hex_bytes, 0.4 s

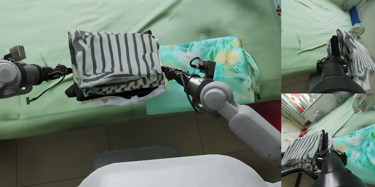R 86 885 372, -48 64 59, 84 53 12, 9. L -264 885 356, 43 81 39, 85 -51 12, 10. Camera 1152, 0 96 29, 100 0 0

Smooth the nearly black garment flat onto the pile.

8FBA686CE8057FF809FFF78FA7A957800800800FFF
